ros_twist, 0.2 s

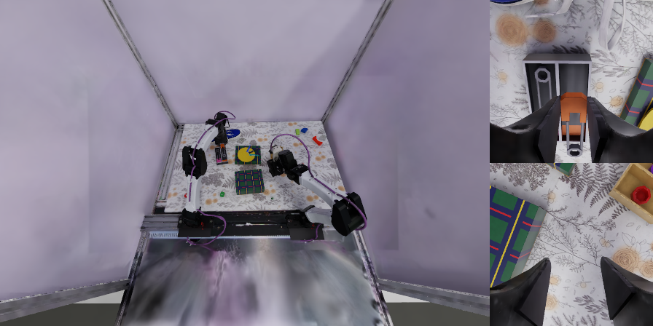R 282 -144 115, 61 36 -71, 50 -87 0, 50. L 490 181 89, 39 7 -92, 19 -98 0, 24. Camera -169 10 958, 50 2 -86, 0 -100 -2

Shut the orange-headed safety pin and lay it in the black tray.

right_twist: {linear: {x: 0.000, y: 0.000, z: 0.000}, angular: {x: 0.00, y: 0.00, z: 0.00}}
right_gripper: {position: 0.050}
left_twist: {linear: {x: -0.002, y: 0.002, z: 0.000}, angular: {x: 0.00, y: 0.00, z: 0.00}}
left_gripper: {position: 0.000}
